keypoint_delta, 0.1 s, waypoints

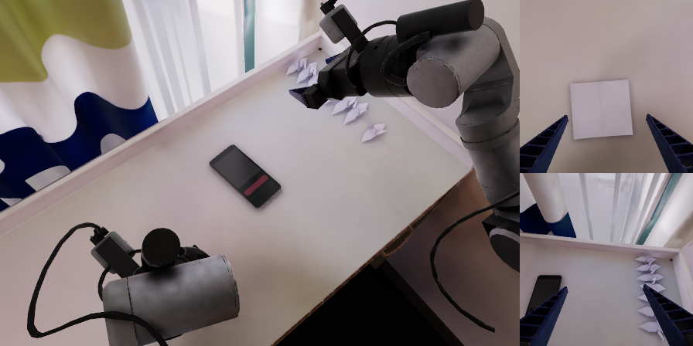R 97 525 510, -57 60 56, 69 -2 72, 103. L -169 644 144, -32 91 28, 64 -1 77, 103. Camera 713, 0 87 50, 100 0 0

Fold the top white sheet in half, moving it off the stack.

L498515505499508489507503483
